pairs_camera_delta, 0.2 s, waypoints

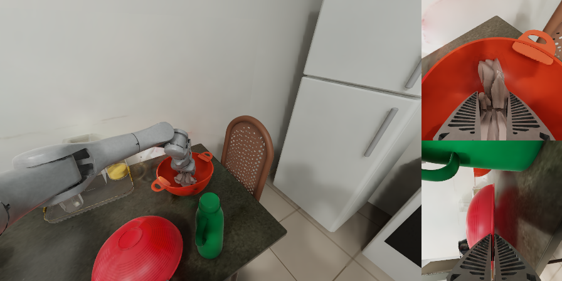R -123 417 483, -77 -16 62, 15 89 42, 3. L -126 163 880, -3 47 88, 99 14 -4, 58. Base. Camera 679, 0 -85 -53

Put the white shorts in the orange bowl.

R: position x=+0 y=+0 z=+0 rotation rx=+0.2 ry=+0.1 rz=+0.4 grip=-3 | L: rotation rx=+0.1 ry=+0.0 rz=+0.2 grip=-40 | base forward=+0 left=+0 turn_left=+0.0
